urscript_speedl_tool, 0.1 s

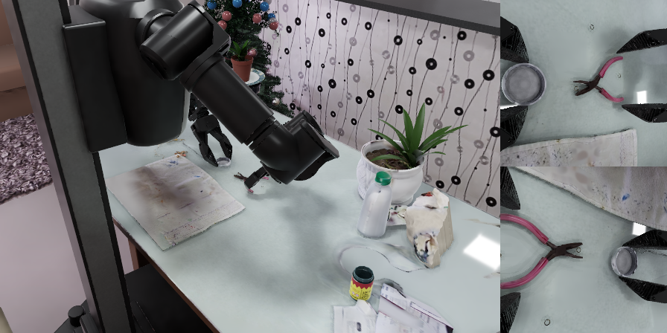R 19 792 1163, -43 82 38, 66 0 75, 91. L -92 791 1286, 44 71 -55, -78 0 -63, 48. Camera 803, 0 53 85, 100 0 0

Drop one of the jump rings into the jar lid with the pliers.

speedl(in_tool([-0.009, 0.004, 0.007, 0.00, 0.00, 0.00]), a=5) # right
rq_move(6) # right
speedl(in_tool([0.000, 0.000, 0.000, 0.00, 0.00, 0.00]), a=5) # left
rq_move(145) # left
